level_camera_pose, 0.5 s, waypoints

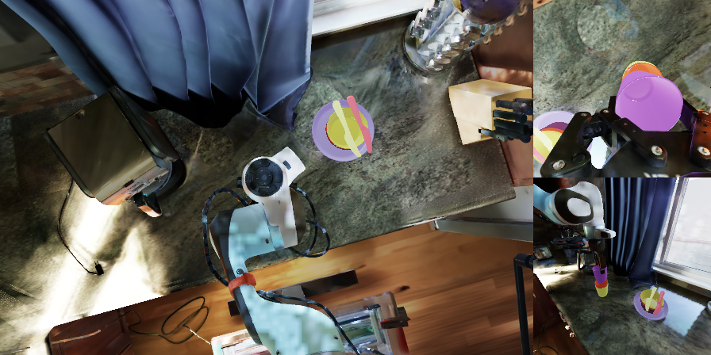R 6 1111 55, 3 100 0, -99 3 11, 77. Camera 1300, 0 100 7, 100 0 0
R502778264503600500401503511077

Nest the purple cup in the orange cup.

R499777263500600500401500512037
